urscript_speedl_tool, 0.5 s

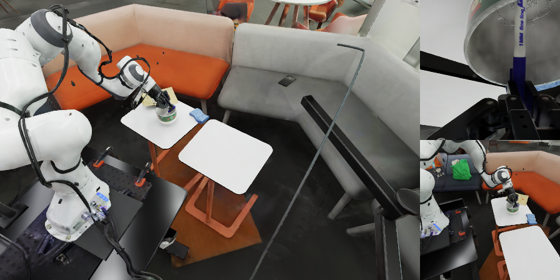R -219 829 938, 59 80 -11, 17 1 99, 13. Camera 939, 0 76 64, 100 0 0

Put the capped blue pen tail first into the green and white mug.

speedl(in_tool([0.000, 0.001, 0.001, 0.00, 0.01, 0.00]), a=5)
rq_move(255)
